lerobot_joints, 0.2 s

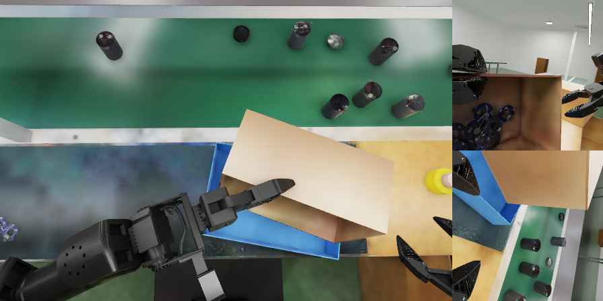R joints 31 -8 -60 -140 -1 42 79, 271 -443 233, 75 31 -59, 40 -91 3, 92. L joints -23 39 -47 -133 -36 -1 -29, 353 -131 365, 32 -94 -13, -19 7 -98, 4. Camera 311 -6 865, 21 -2 -98, -1 -100 2
{"right_j1.pos": 31.4, "right_j2.pos": -8.4, "right_j3.pos": -59.8, "right_j4.pos": -140.1, "right_j5.pos": -0.6, "right_j6.pos": 42.3, "right_j7.pos": 78.7, "right_grip.pos": 100, "left_j1.pos": -23.3, "left_j2.pos": 39.3, "left_j3.pos": -47.0, "left_j4.pos": -133.2, "left_j5.pos": -36.5, "left_j6.pos": -0.9, "left_j7.pos": -28.6, "left_grip.pos": 4}

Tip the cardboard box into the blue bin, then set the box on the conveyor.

{"right_j1.pos": 31.4, "right_j2.pos": -8.4, "right_j3.pos": -59.8, "right_j4.pos": -140.1, "right_j5.pos": -0.6, "right_j6.pos": 42.3, "right_j7.pos": 78.7, "right_grip.pos": 100, "left_j1.pos": -19.9, "left_j2.pos": 41.4, "left_j3.pos": -48.5, "left_j4.pos": -131.9, "left_j5.pos": -43.2, "left_j6.pos": -4.7, "left_j7.pos": -20.2, "left_grip.pos": 0}
